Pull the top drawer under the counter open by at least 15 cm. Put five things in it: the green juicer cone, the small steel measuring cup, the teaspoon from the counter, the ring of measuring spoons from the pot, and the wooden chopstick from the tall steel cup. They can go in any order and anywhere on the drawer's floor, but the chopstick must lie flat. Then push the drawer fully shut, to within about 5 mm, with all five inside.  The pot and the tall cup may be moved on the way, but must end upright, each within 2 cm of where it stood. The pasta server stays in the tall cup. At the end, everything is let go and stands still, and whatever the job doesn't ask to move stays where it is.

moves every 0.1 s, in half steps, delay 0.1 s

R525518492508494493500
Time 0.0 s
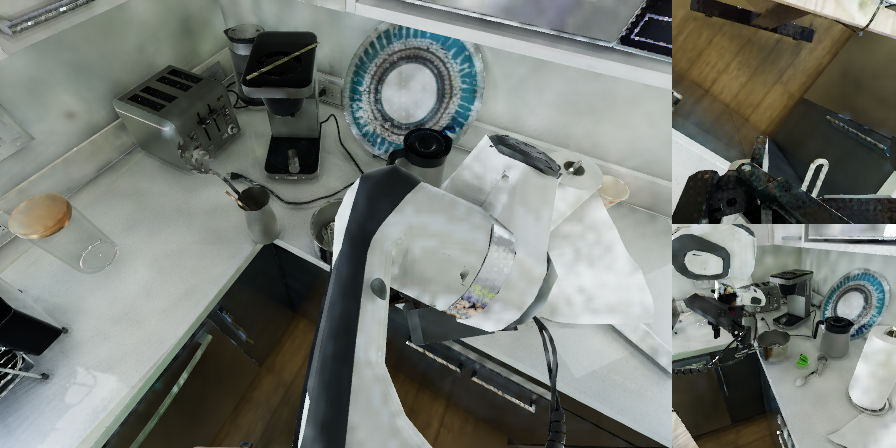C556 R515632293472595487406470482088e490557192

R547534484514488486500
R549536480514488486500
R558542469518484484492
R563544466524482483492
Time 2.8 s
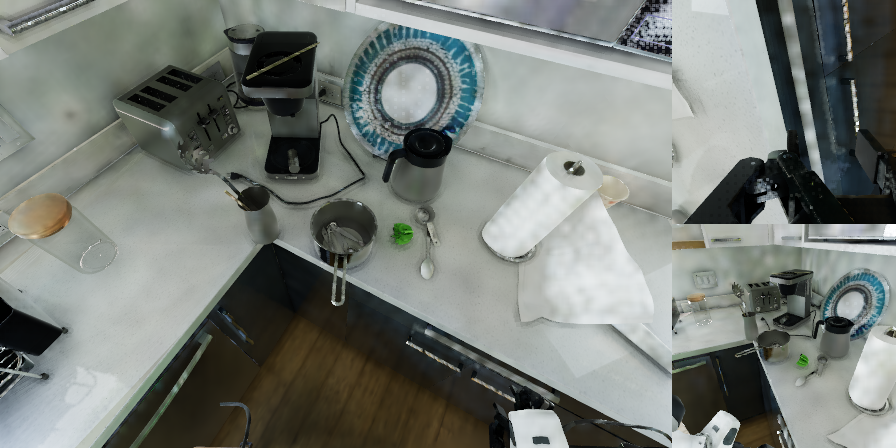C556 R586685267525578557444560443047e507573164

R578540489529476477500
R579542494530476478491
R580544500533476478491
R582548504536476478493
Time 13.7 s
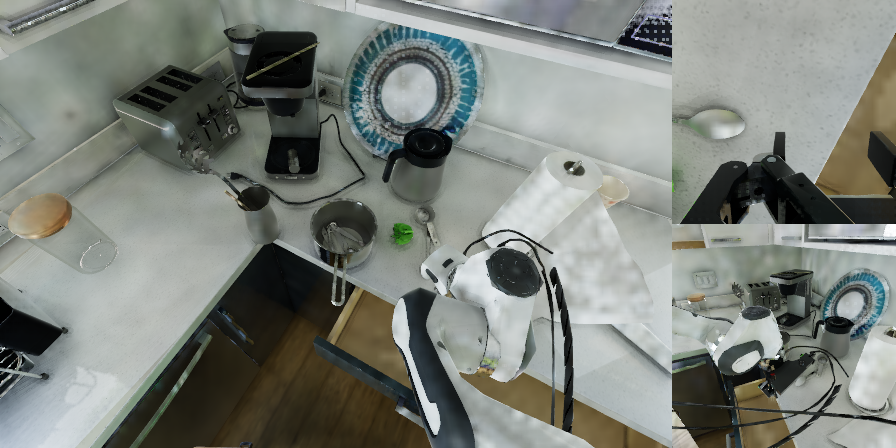C556 R556677316502598521484522404064e518563202

R504466585
R503464589496496499507
R501464591496496499507
R497464603494496501506
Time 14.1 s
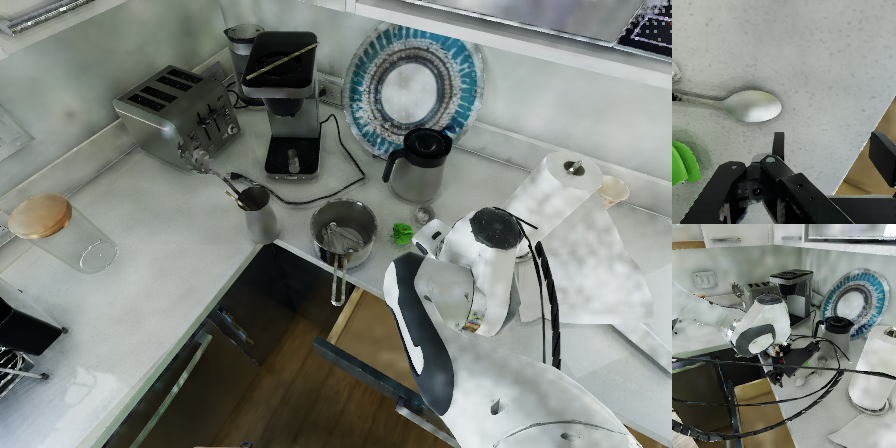C556 R553675327502599516487516402068e518563213

R501468585
R497470590496498502500
R497472593495498503500
R493474605493496505500
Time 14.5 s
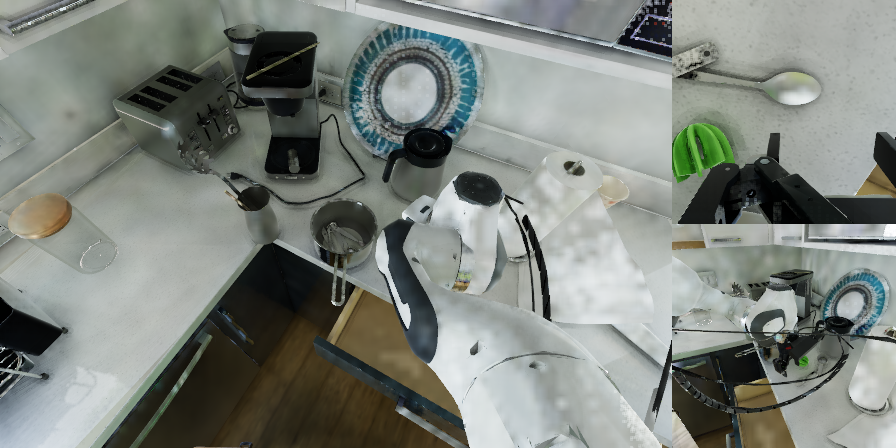C556 R550672337503599511490512401071e519564222

R495482589498496506500
R496488594497496507507
R500496592495498506507
R501498598495498506505
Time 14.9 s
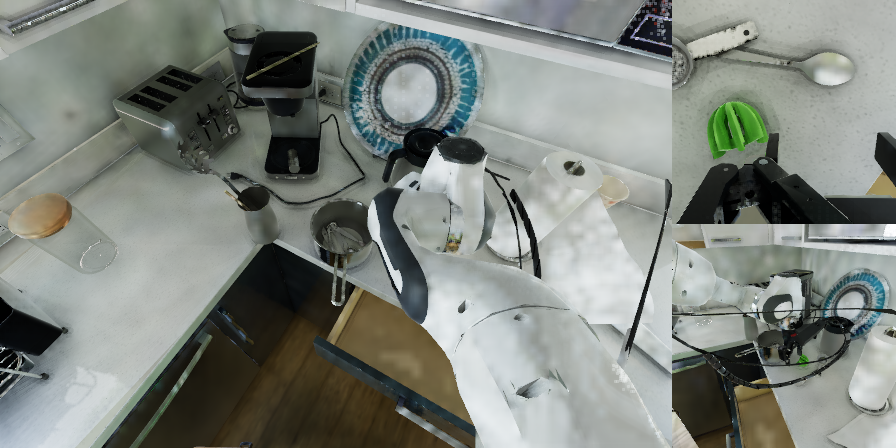C556 R547667347504600506494507400075e521567230

R499502597497498507500
R502506587497500507500
R507510575497500507500
R510512567498502506500
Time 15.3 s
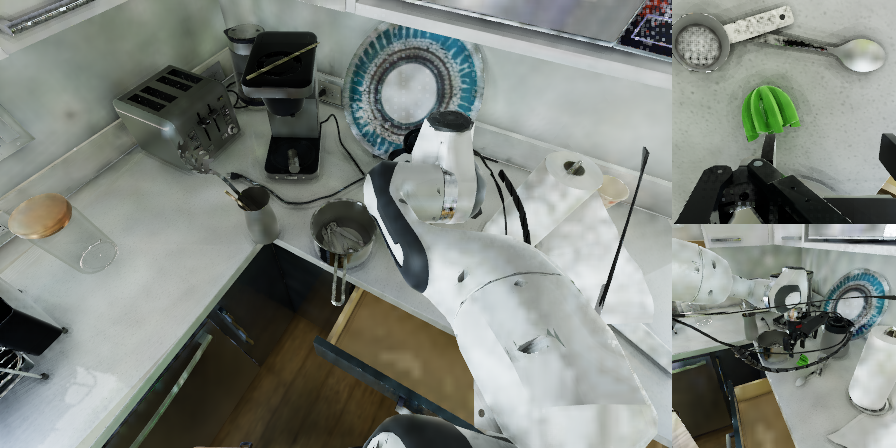C556 R544664357503600503497503400077e525572238

R512514561
R513514554499502504500
R514514550
R512514548
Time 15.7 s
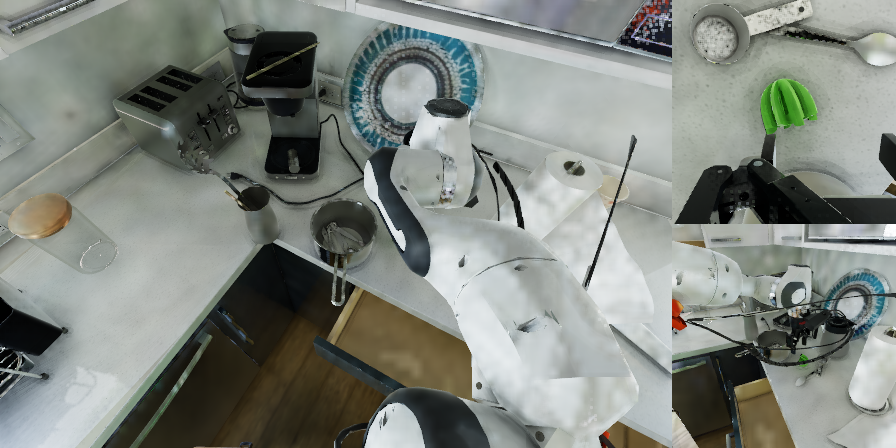C556 R543664361501600501498501400077e527576243

R514514547500502503500
R513514544
R516516538
R516518534
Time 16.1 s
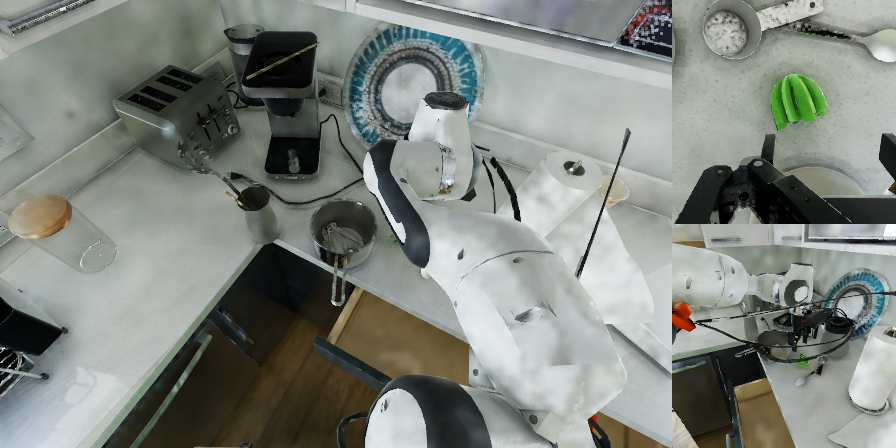C556 R542663364500600500499500400077e528578246

R519518531
R519518528
R520518526
R518518525
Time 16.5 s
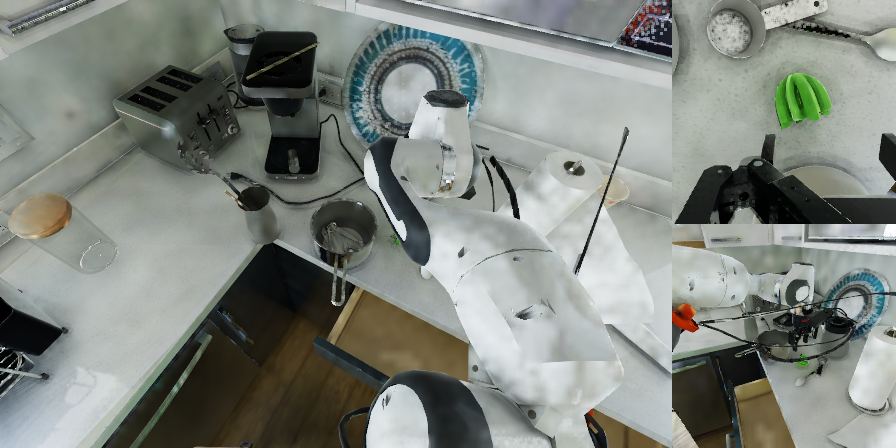C556 R542663365500600500499500400077e528580247

R515518523
R507514516
R504508511
R501500506
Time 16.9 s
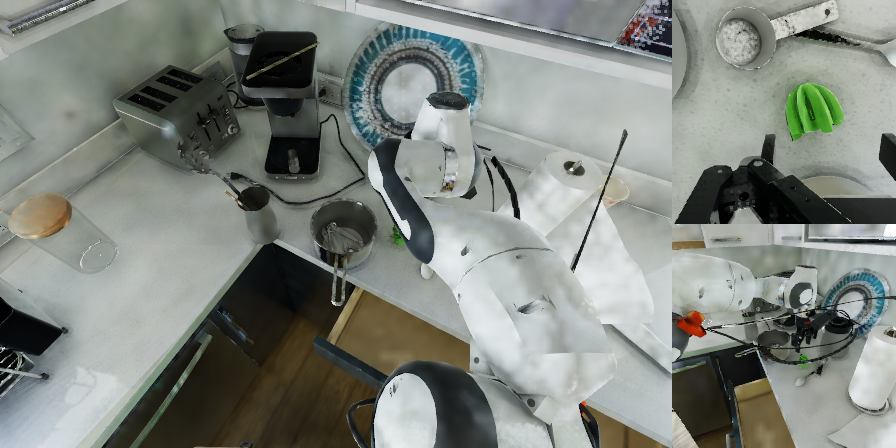C556 R544666368500600500498500400077e530582249

R500494500
R500492497
R498494496
R499496494
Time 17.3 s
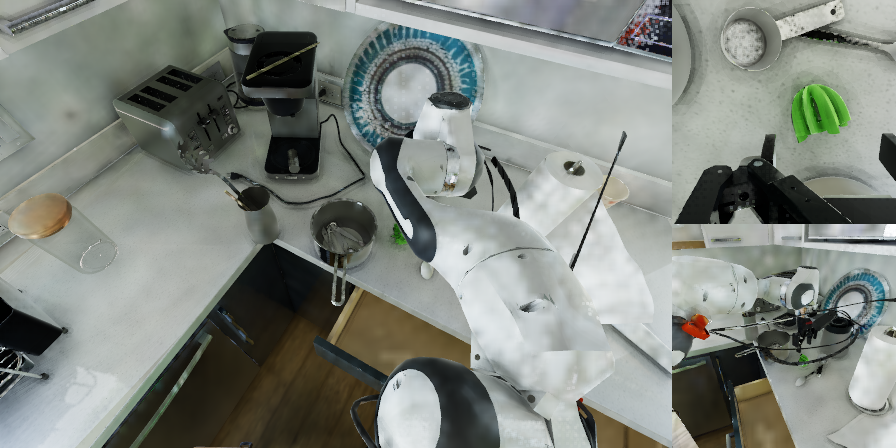C556 R544666369499600501497501400077e530583250

R499496494
R499496494
R499496494
R499496494
R499498494
R499500494
R499502494
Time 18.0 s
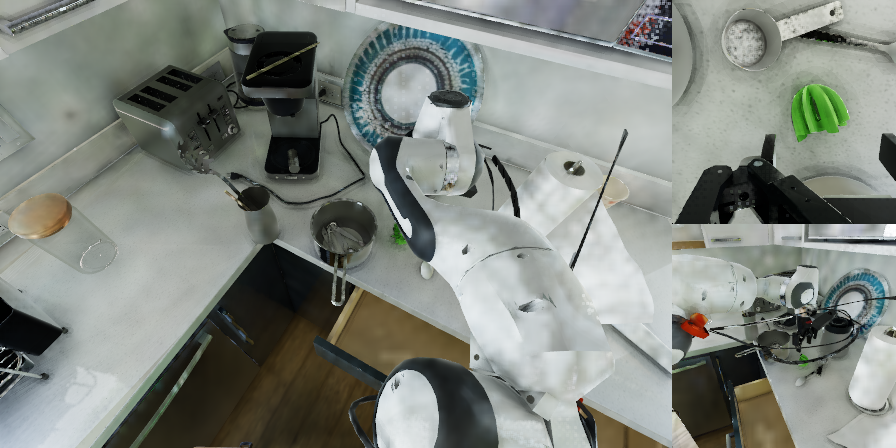C556 R544665369500600501497501400077e530583250

R498502496
R498502496
R500502497
hold
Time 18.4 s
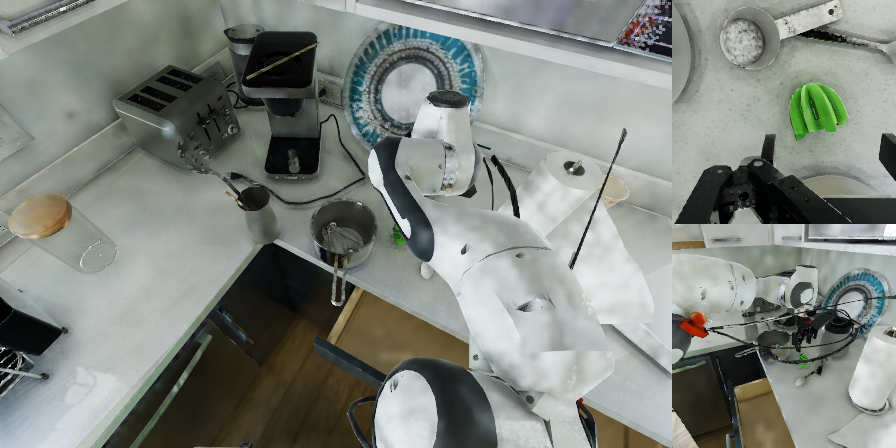C556 R544665368500600500497500400077e530583250

hold
hold
hold
hold
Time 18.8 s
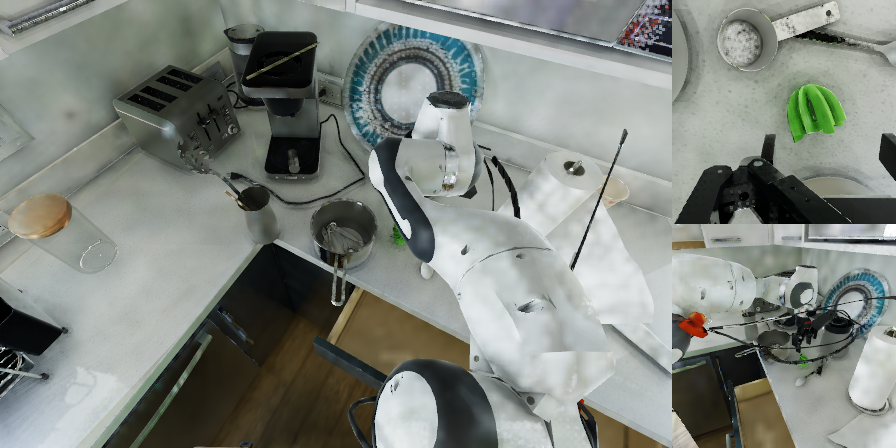C556 R544665368500600500497500400077e530583250

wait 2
R499524502500492500500
R499548502500484500500
R500572503500482500500
R505582507503482500500
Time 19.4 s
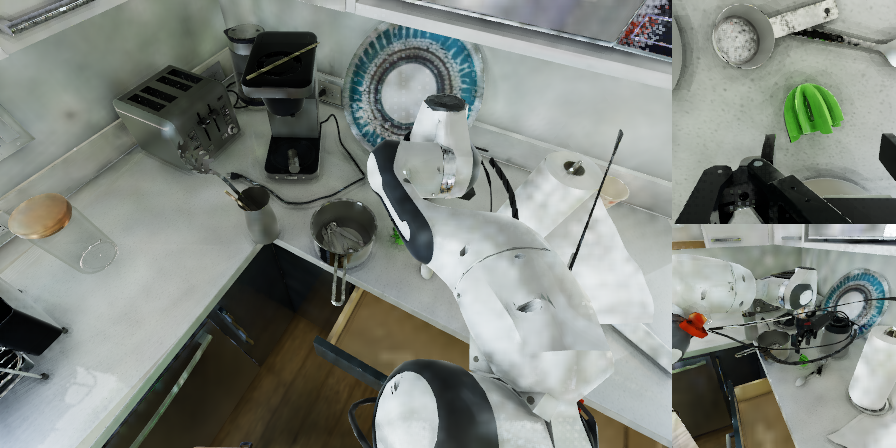C556 R544668367500600499500499400077e530583250

R507582511503486503500
R507572513503488503500
R507560513503492503500
R506548515503492503500
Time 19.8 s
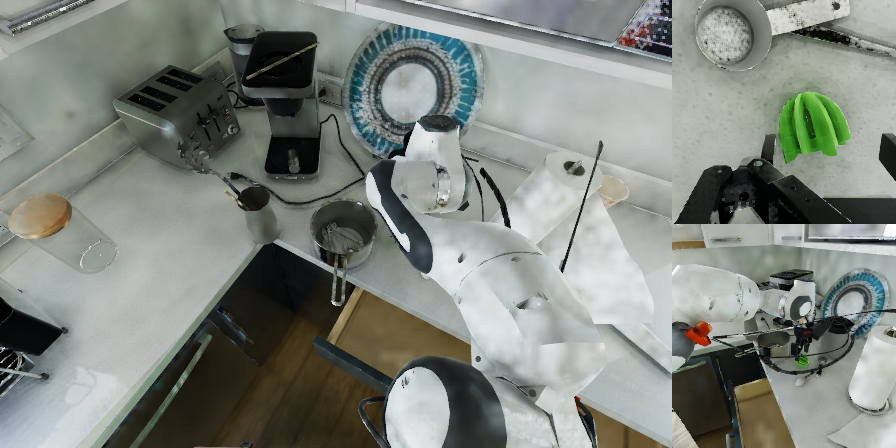C556 R544678366501600498504498400077e532585250

R506542515504494501500
R505536517504494501500
R505536517503494500500
R506534515
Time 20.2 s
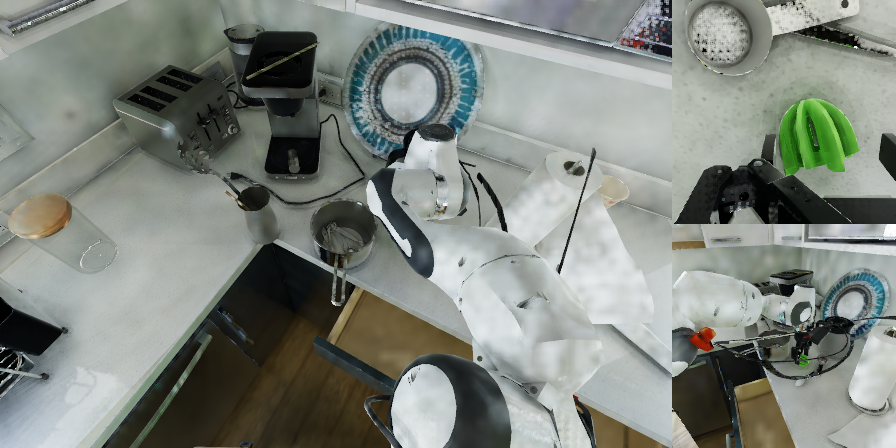C556 R544682366500600499505499400077e533587250

R505536517
R505534517
R503530518
R503524518
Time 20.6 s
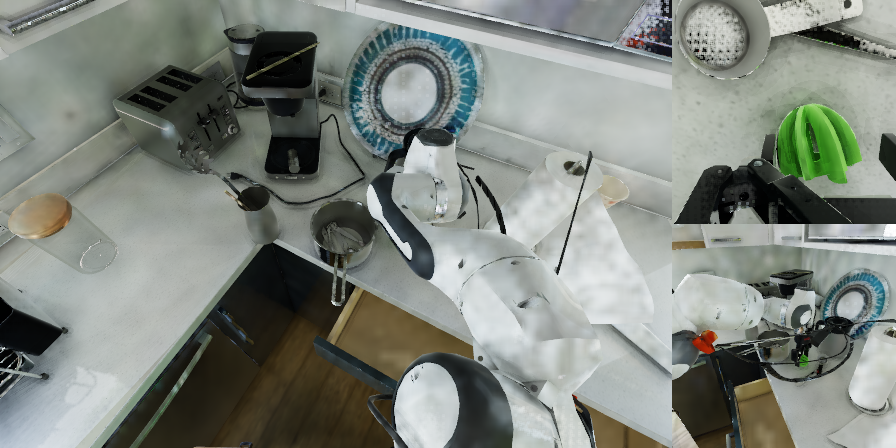C556 R544685366501600499506499400077e534588251

R502520520
R502516520
R502516520
R502514517
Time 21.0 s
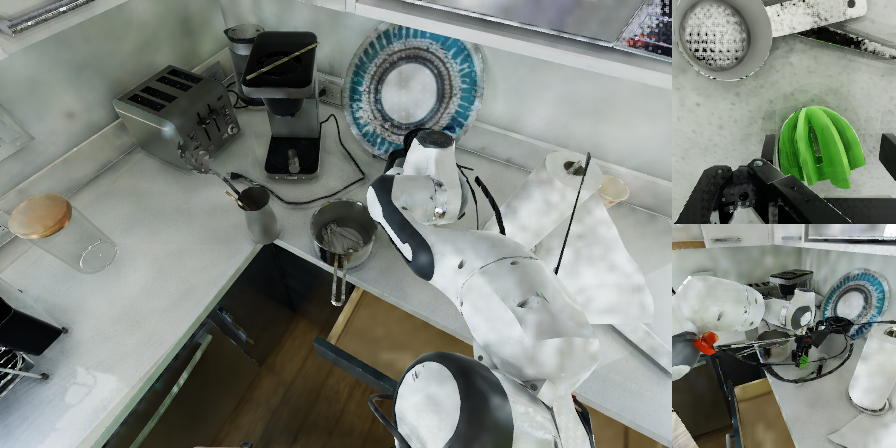C556 R544686366501600499506499400077e534588251

R503510512
R504504511
R505498507
R503496505
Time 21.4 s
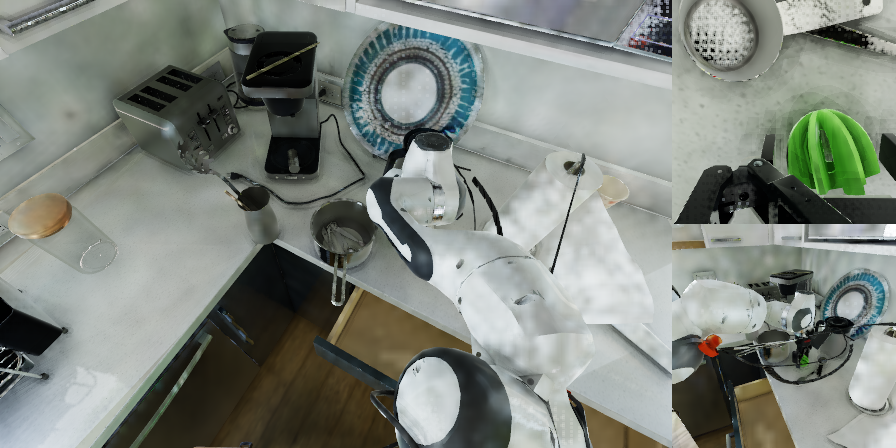C556 R544688368501600500507500400077e535590252

R502496501
hold
hold
R498500496
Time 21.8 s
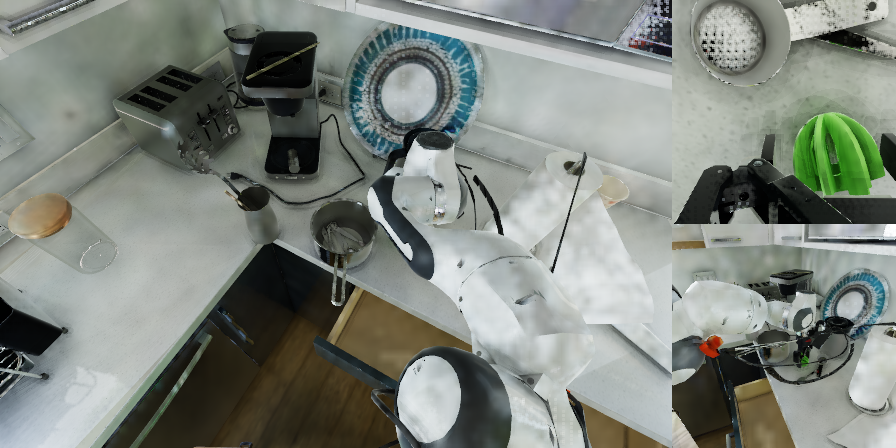C556 R545687369500600500507500400077e535590252

R499500494
R501500496
R501500496
R501500496
R499500494
R499500494
R500500497
R500498497
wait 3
R498498499500500500460
R498498499502500501460
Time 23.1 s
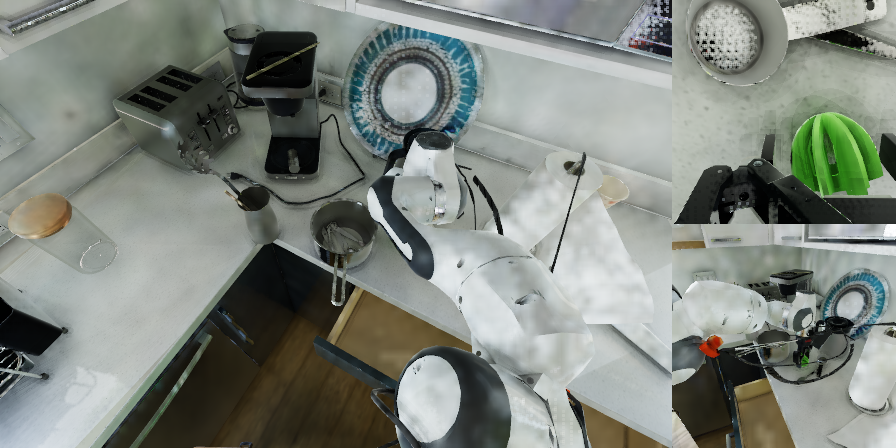C556 R545687368500600500507500400076e535590252

R498498499502500501460
R498498499502500501460
R498498499500500500460
R498498499500500500460
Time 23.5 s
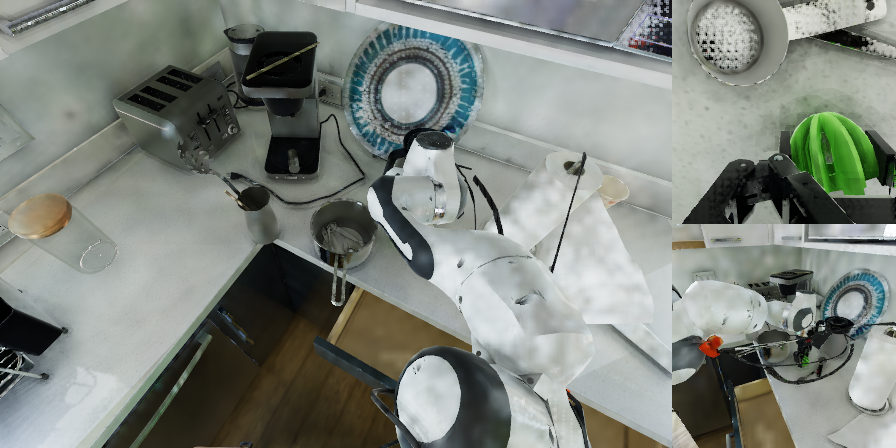C556 R545687368501600500507500400057e535590252

R498498499500500500460
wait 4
R496474486
R492450475
R497432436500514500490
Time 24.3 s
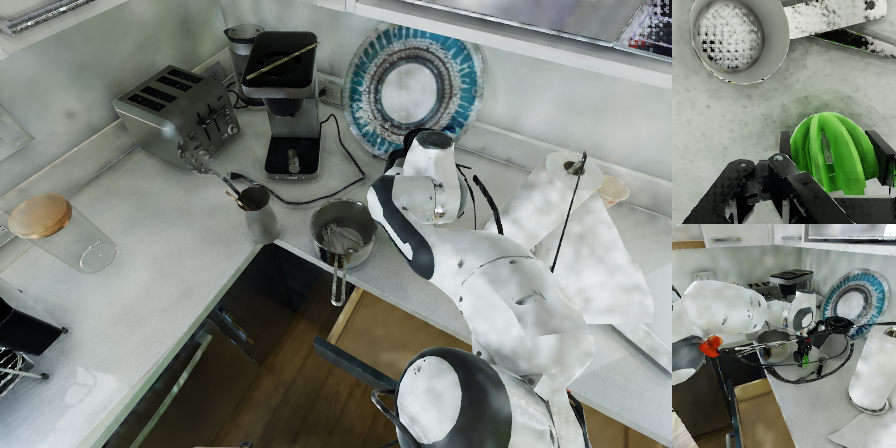C556 R544686368500600500508500400056e535589251

R502422402498526499490
R517444380497538497490
R525474374495544496490
R520498395497540495490
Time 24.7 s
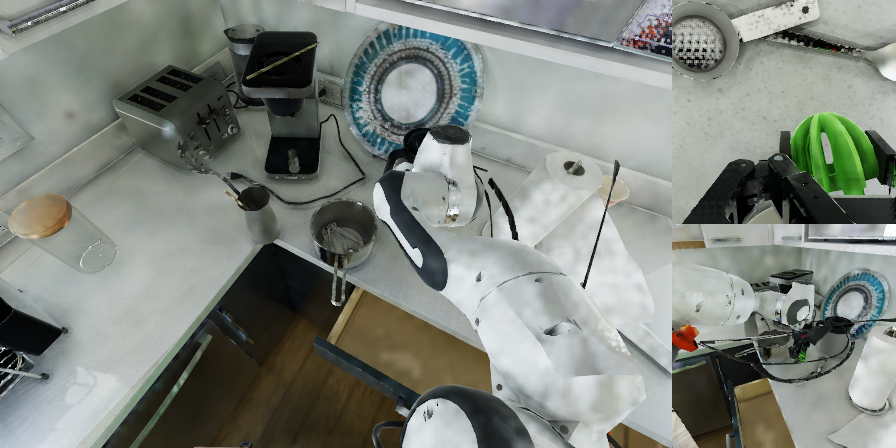C556 R545676358498600501497501400056e534581242

R518514404500542497490
R516518410503544497490
R514516422503540497490
R520514418501542496490
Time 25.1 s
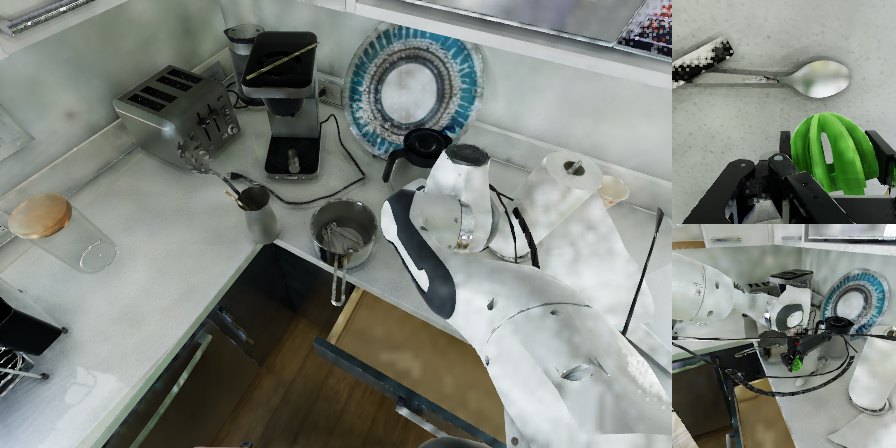C556 R549676344498600499479499402056e530573232

R522512415501544496490
R519510425501540496490
R523510421502542494490
R524512416502546494490
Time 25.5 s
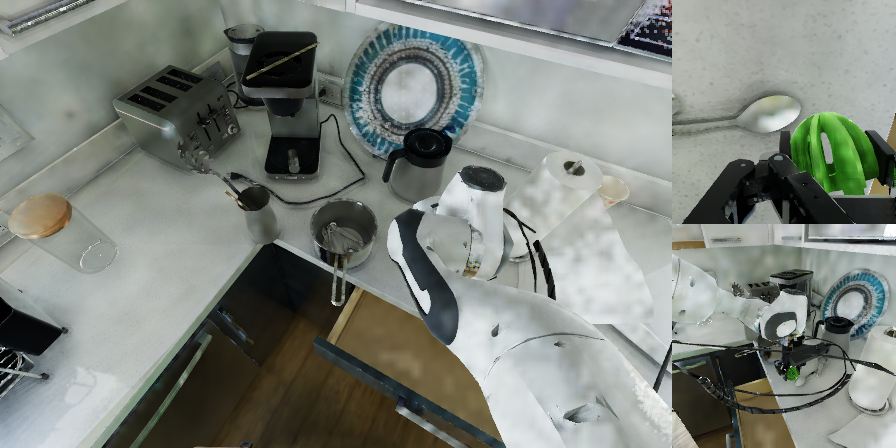C556 R553678333498600499461498408056e525568225

R522512425502540494490e446466465
R525512420501542496490e441466468
R527514419501546496490
R524512429503542497490
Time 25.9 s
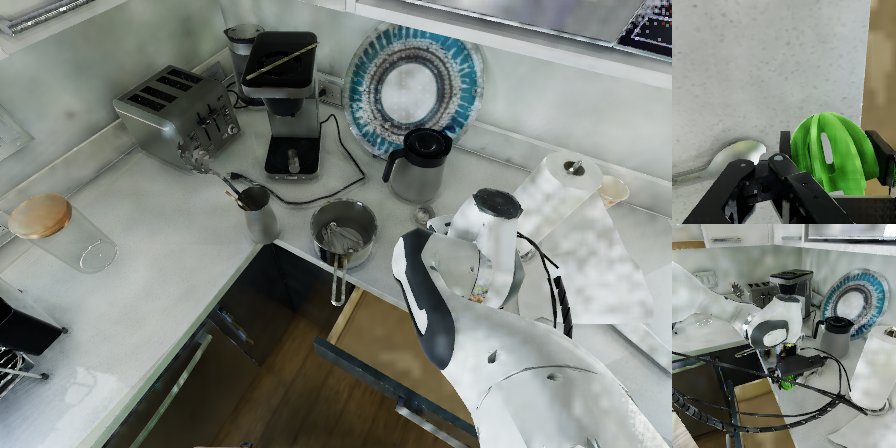C556 R556679321498600499445498416056e518563220

R527514424502542494490
R528516420502544494490
R526516429499540494490
R527518424501544496490
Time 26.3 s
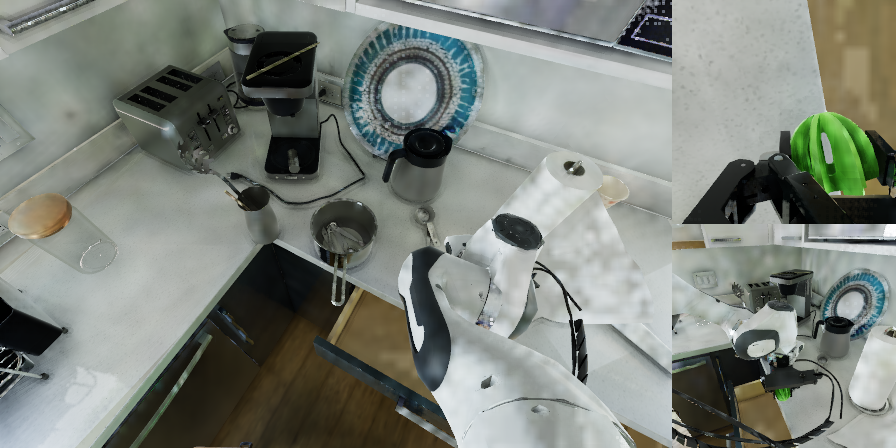C556 R560680309499600499430498428056e511560216

R527516424503546497490e494496449
R523512436504540498490
R525512433507542498490
R524512432508544499490
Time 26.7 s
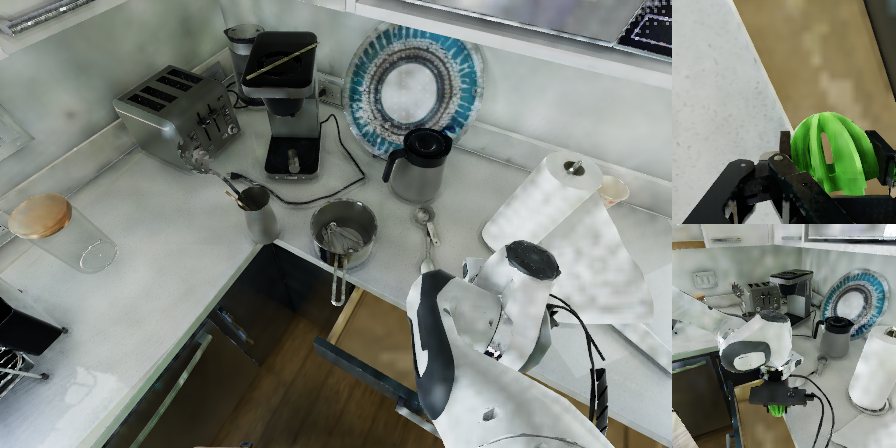C556 R564682297500600496418498443056e507558212

R515510443510538500490
R514522444510538500490
R513534446512538502490
R511540448510536500490
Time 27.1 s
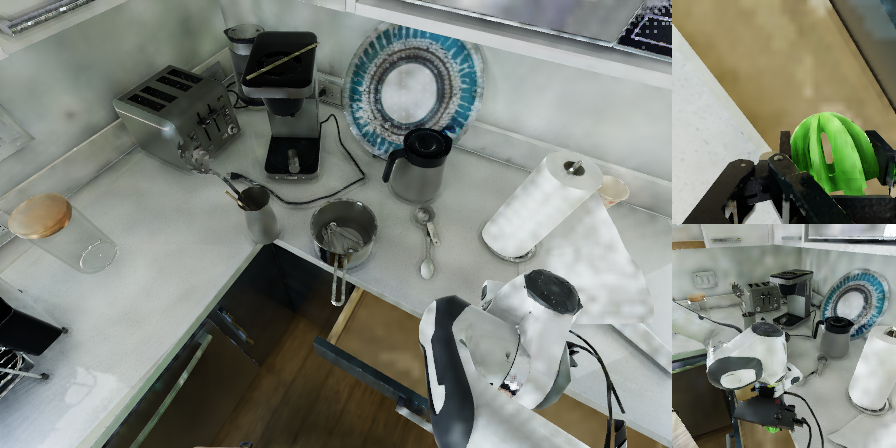C556 R569685286500600496409498460056e507558207

R508558458508528499490
R507576469508522499490
R506580479507518498490
R503576493504512498490
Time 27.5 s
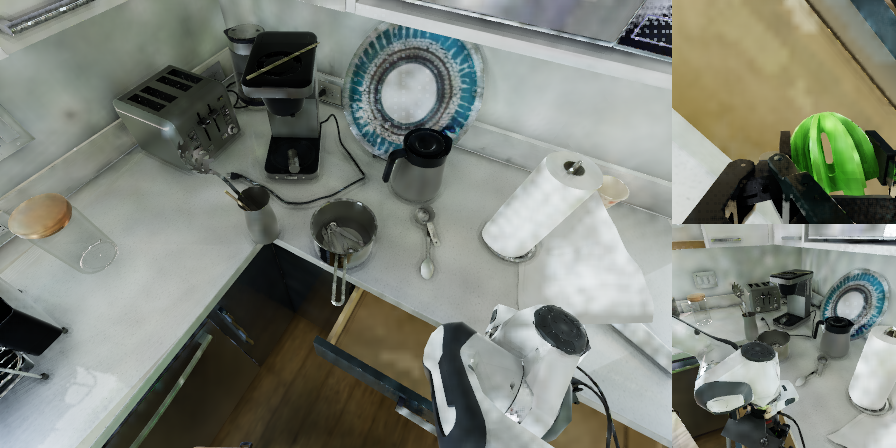C556 R570693279498600499404498472056e508559206

R508560499501506496490
R509566505501504493490
R511564506502504494490
R506582505504504498490
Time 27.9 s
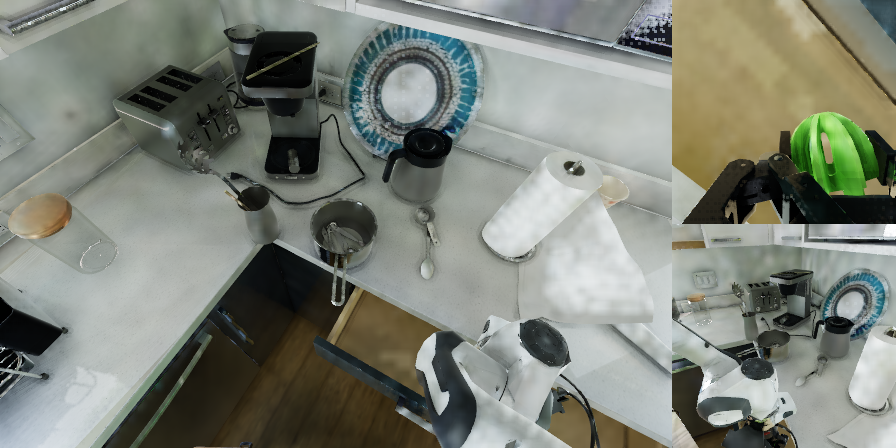C556 R570703277500600498404500474056e512560213

R500594510506504502490
R494598513509506505490
R495576519509506508490
R498566522509506508490
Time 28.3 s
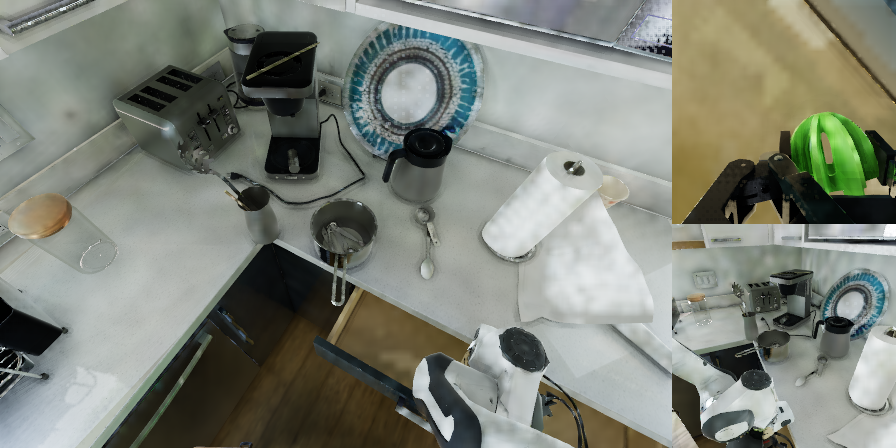C556 R570714275502600496404501473056e521564214

R508556522507506503490
R512552520507506501490
R508548519507506501490
R508540519506504502490
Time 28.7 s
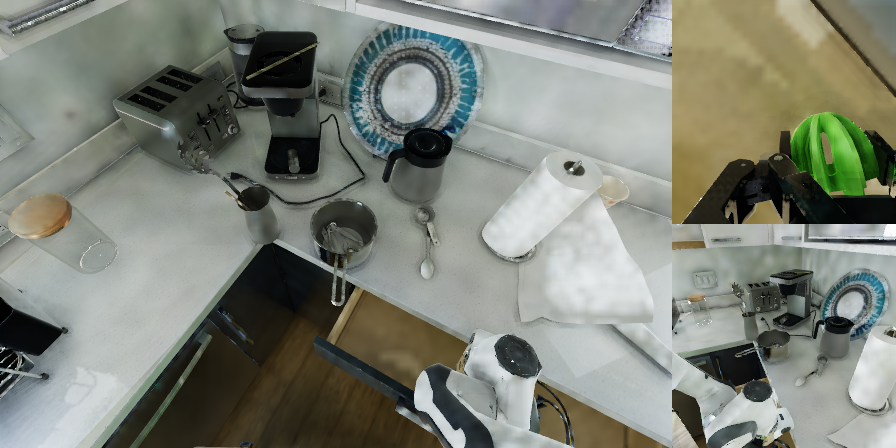C556 R569721276500600497404500474056e528568213

R507536516504504501490
R509532515506504499490
R509532515506506499490
R507532513506506499490
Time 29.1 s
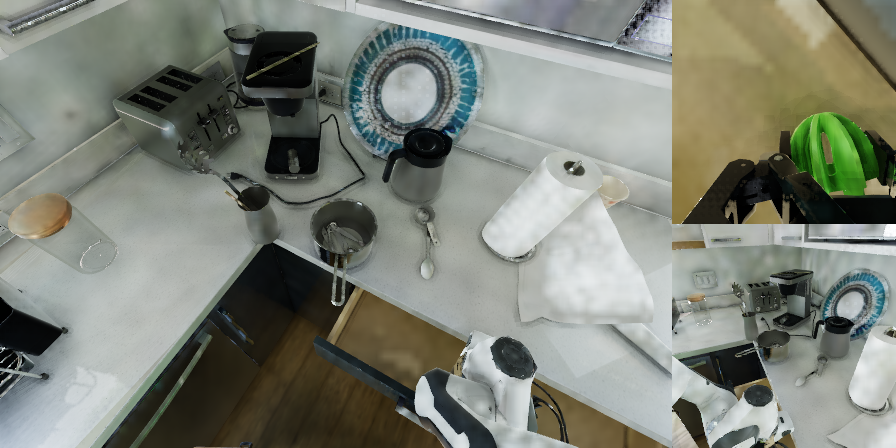C556 R569724276500600498404499473056e532571214

R507532513504504501490
R507528513504504501490
R509522515506504499490
R509518515506504499490
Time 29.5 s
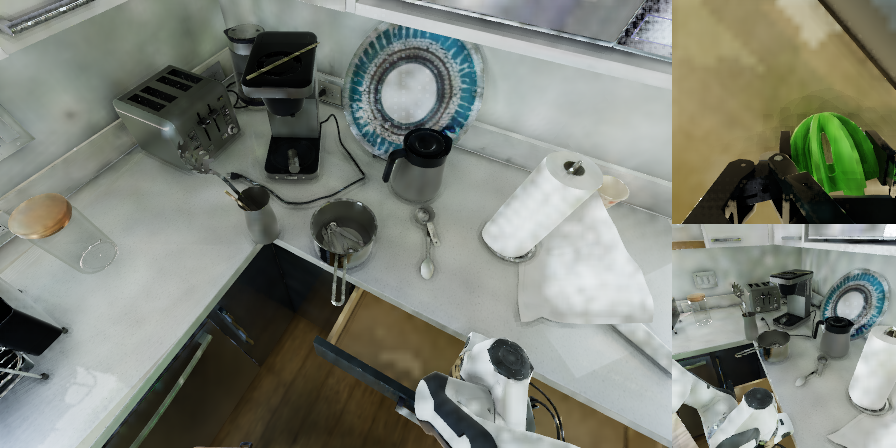C556 R569727276500600498404499474056e534572215

R510514513506504499490
R508514512506506499490
R510512513506506499490
R507512511
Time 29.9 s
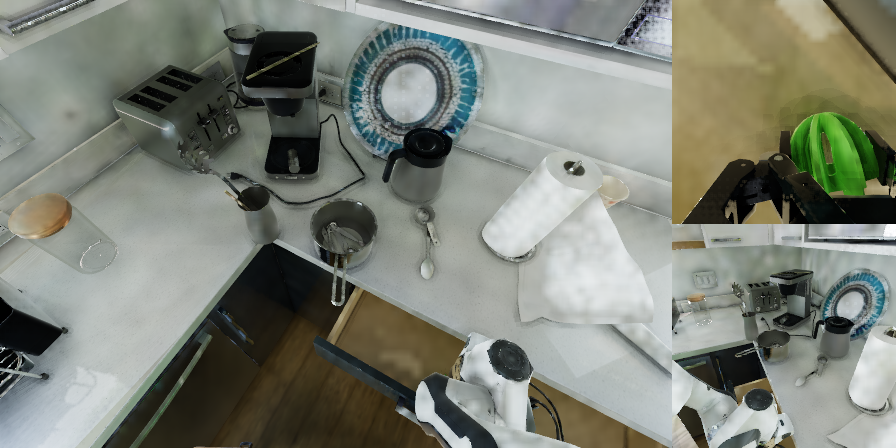C556 R569727276500600499403500474056e535573215

R504510508
R501506506
hold
hold
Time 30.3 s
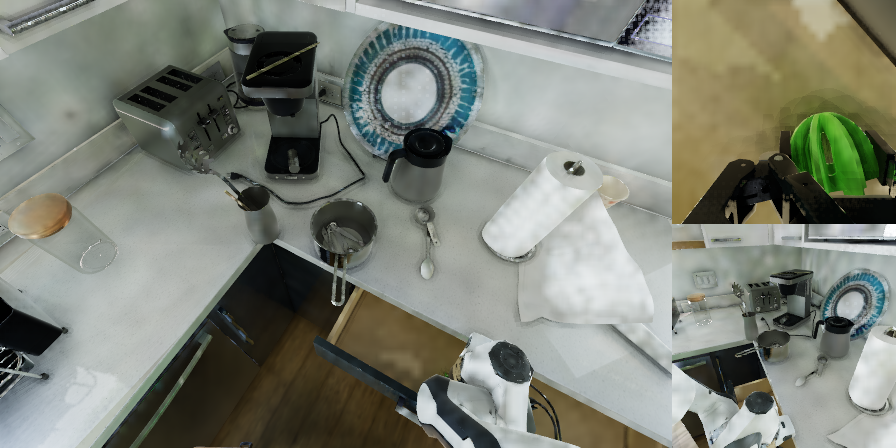C556 R570729278500600500403500476056e536574215

R501496498
R501496498
R501496498
R500496497
R500496497
R500496497
R500496497
R500496497
R500496497
R500496497
R500496497
R500496497
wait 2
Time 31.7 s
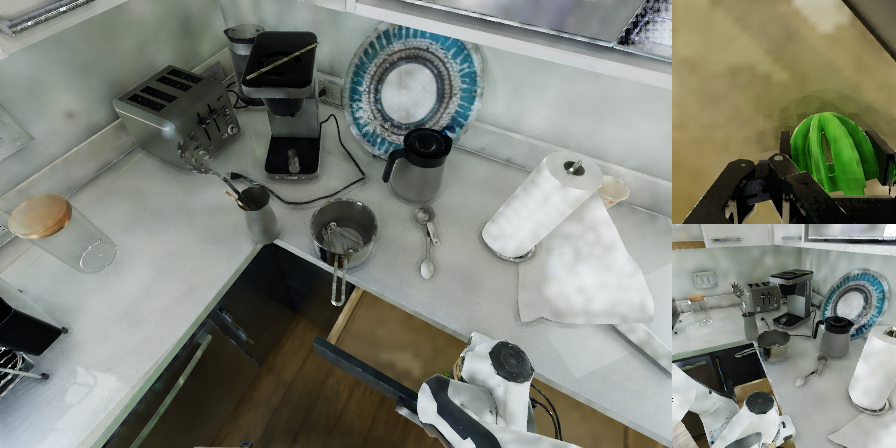C556 R570729278500600501403500476056e537574215

R497500497
R494500498
R496500499
hold
hold
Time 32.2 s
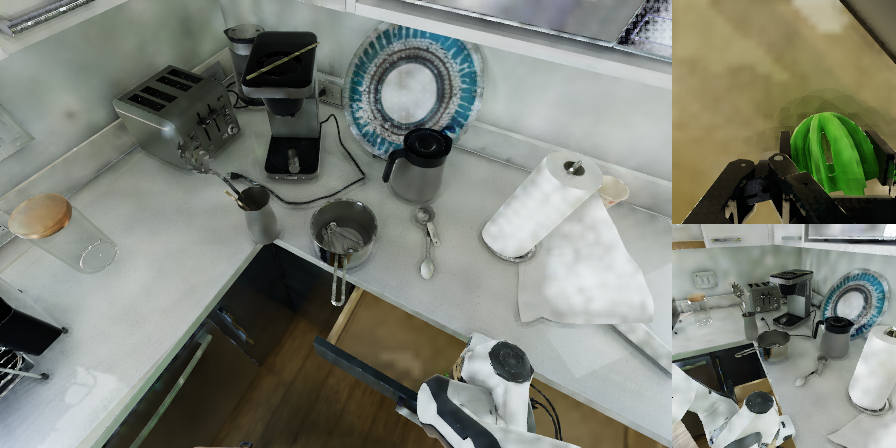C556 R570729278500600500403500476056e536574215

hold
R500500500500500500517
R498500499500500500517
R498500499499500502517
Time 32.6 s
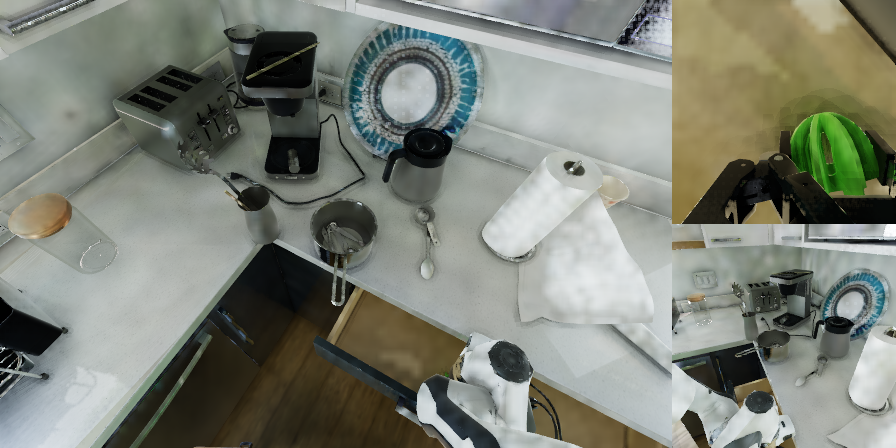C556 R570729278500600500403500476060e536574215

R500500500500500500511
hold
hold
hold
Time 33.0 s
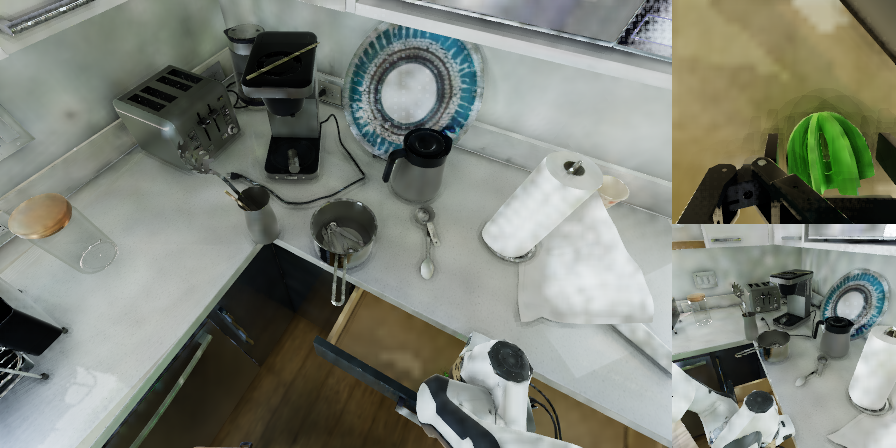C556 R570729278500600500403500476073e536574214

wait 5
R498474496
R498448493
R498412490
R497386485
R498370480494496498500
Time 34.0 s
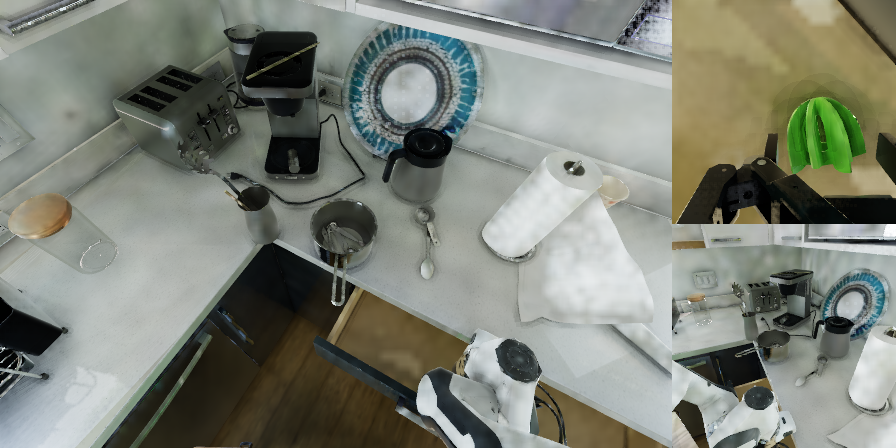C556 R570722279499600503403499477074e531570212

R499374476493496497500
R497404472491496495500
R495430471491496495500
R496440473491496498500e438478481
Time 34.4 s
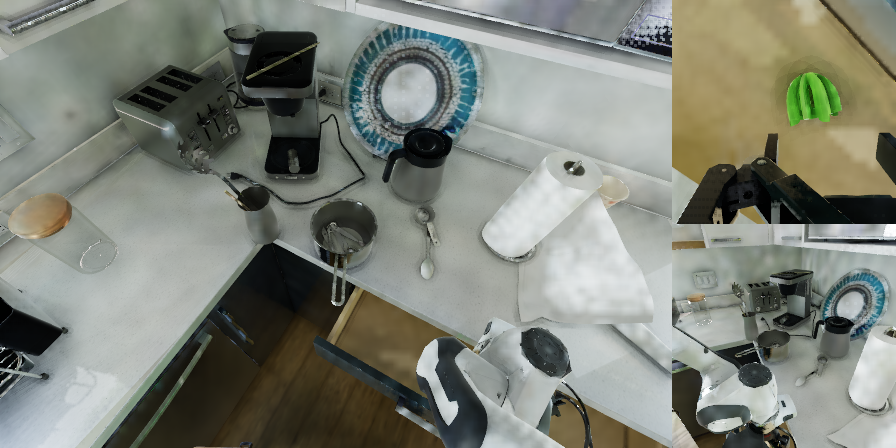C556 R570703279499600503403500477074e513560211

R498456480493496499500e474492462
R503420493
R505386519506500502500
R504350547513502503500
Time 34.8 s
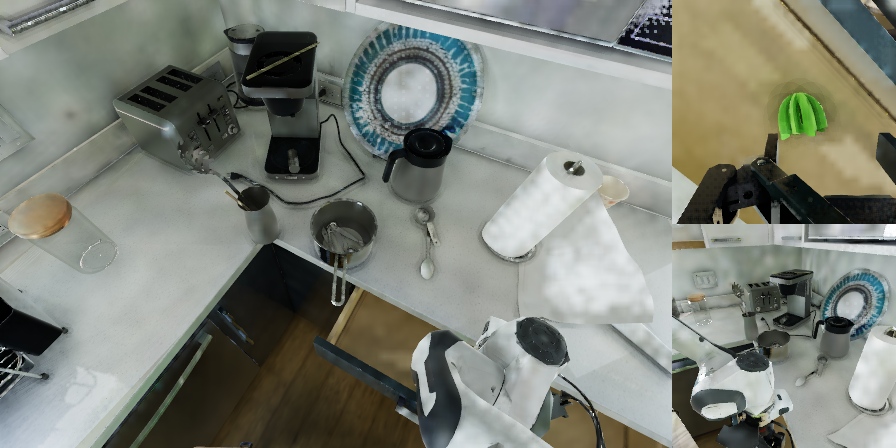C556 R568697275501600494403500475074e505558211

R504358575517502504500
R501382588519502505500
R499412591516500503500
R495444567510502503500
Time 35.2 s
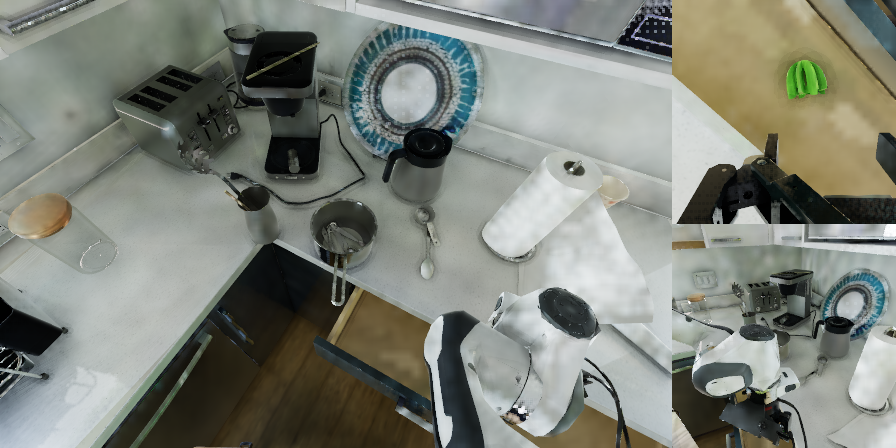C556 R569681284501600500403501474074e506558201

R490460577507502503500
R492470586506502505500
R498472598507502503500
R507478577
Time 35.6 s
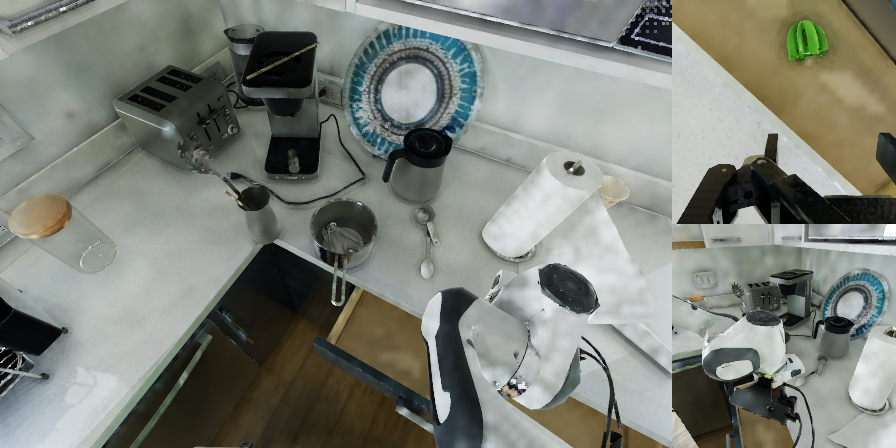C556 R566677294498600504403500475074e506558204

R513478580504498498500
R515478587506496499500
R517476601508496499500e428502634
R520476583505496497500
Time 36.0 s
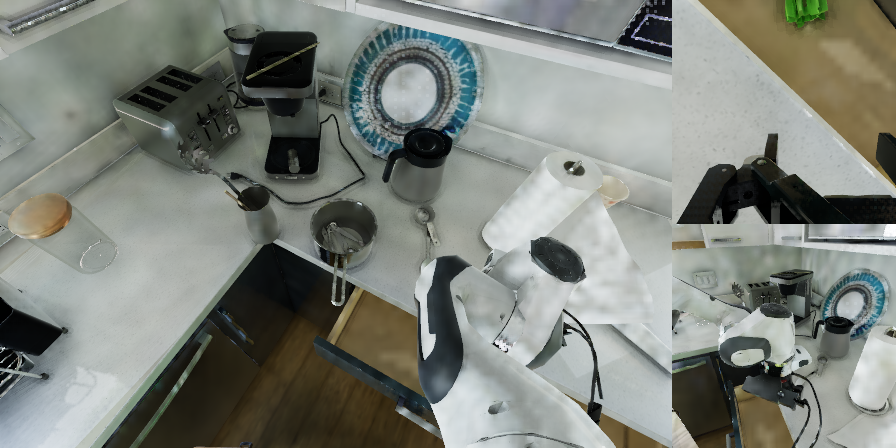C556 R564676305495600507403497475074e503558215

R525478584503496493500
R520482587503496493500
R516480598505496497500e427532629
R515478577e445528600
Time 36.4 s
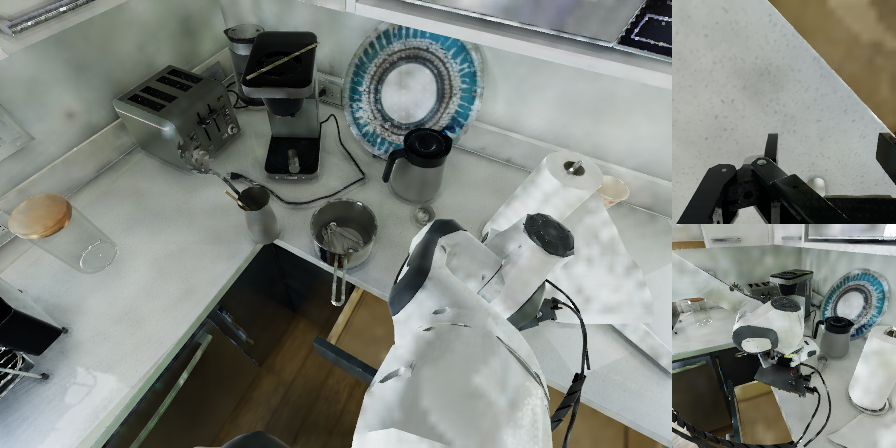C556 R564674318496599510403498475074e494559231

R515476581
R513474590504496498500
R507472603506496499500
R509474582506496499500
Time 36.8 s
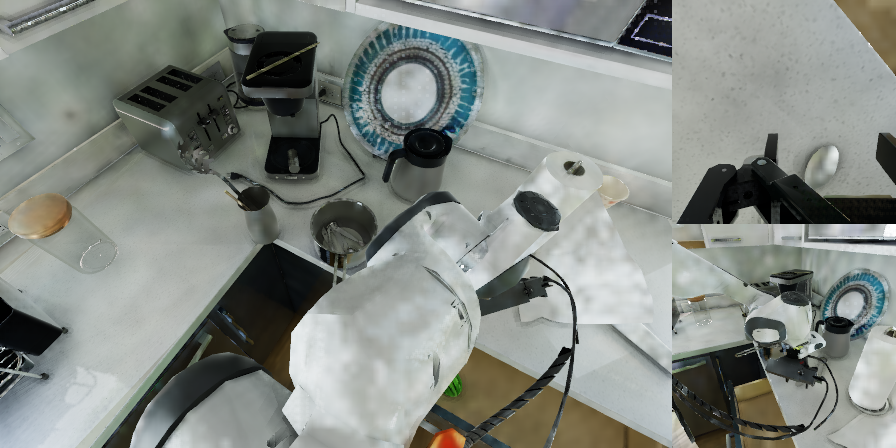C556 R565674329496599511403499475074e487563244

R509472584507494501500
R507470593509494502500
R504466606510494503500
R505468586509496502500
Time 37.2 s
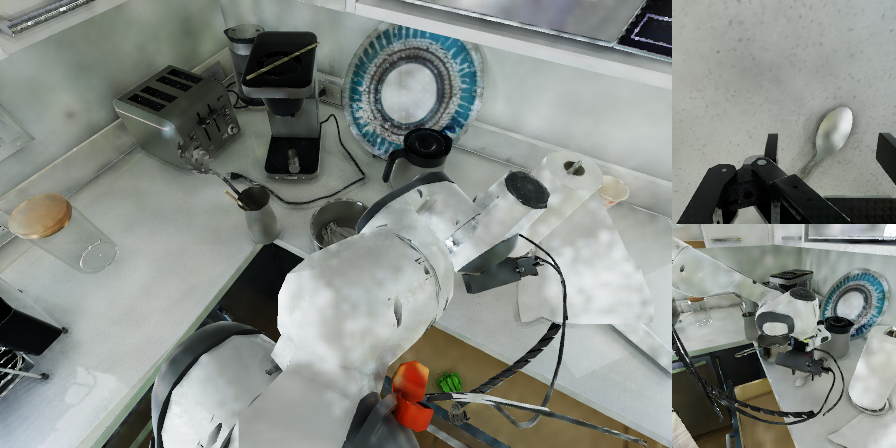C556 R564673340496599513403500474074e485567252

R505470589507496501500
R505470596507496501500
R502466609509496502500
R504468591509496502500
